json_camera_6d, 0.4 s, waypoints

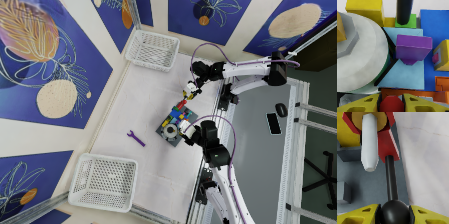R 115 -96 775, -58 67 47, -70 -70 14, 21. L 77 94 650, -56 -23 80, 57 -81 16, 17. Camera 847, -1 -23 -97
{"right": {"position": [0.115, -0.096, 0.775], "rotation": [-0.426, 0.248, -0.870, -0.699, -0.701, 0.142], "gripper": 0.021}, "left": {"position": [0.077, 0.094, 0.650], "rotation": [-0.606, -0.543, -0.581, 0.570, -0.806, 0.160], "gripper": 0.017}}

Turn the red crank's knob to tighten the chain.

{"right": {"position": [0.117, -0.095, 0.775], "rotation": [-0.423, 0.248, -0.872, -0.706, -0.693, 0.146], "gripper": 0.000}, "left": {"position": [0.076, 0.094, 0.650], "rotation": [-0.605, -0.547, -0.579, 0.570, -0.805, 0.164], "gripper": 0.000}}
